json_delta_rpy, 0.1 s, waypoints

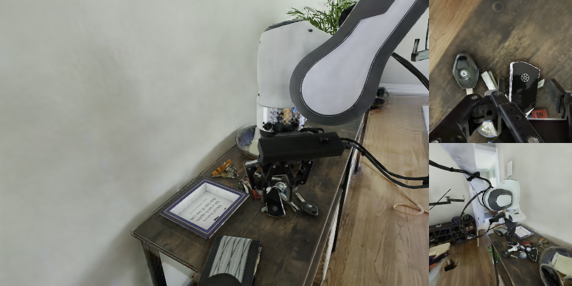R 537 23 44, 0 1 -100, 79 62 1, 52. Camera 380 452 396, 53 -73 -43, -83 -56 -8

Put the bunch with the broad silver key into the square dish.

{"arm": {"position": {"x": 4.2, "y": -1.9, "z": -24.5}, "rotation": {"roll": -0.8, "pitch": 0.1, "yaw": 0.0}}}
